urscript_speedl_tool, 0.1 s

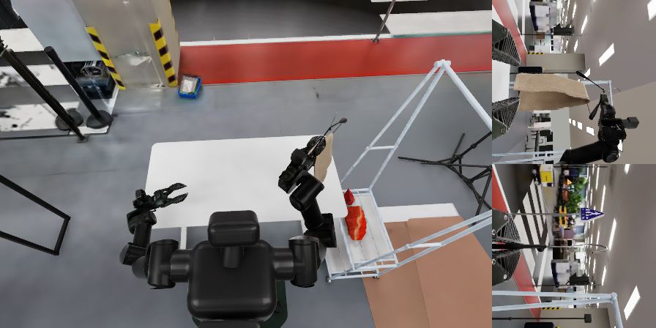R 318 863 637, 66 -8 75, 75 -1 -66, 5. L -308 1186 552, 94 -25 24, 25 1 -97, 40. Camera 1411, 0 86 51, 100 0 0

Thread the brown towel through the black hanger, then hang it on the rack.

speedl(in_tool([0.027, 0.104, 0.085, -0.38, 0.07, -0.03]), a=5) # right
rq_move(255) # right
speedl(in_tool([-0.016, 0.009, -0.003, -0.03, -0.08, -0.02]), a=5) # left
rq_move(148) # left
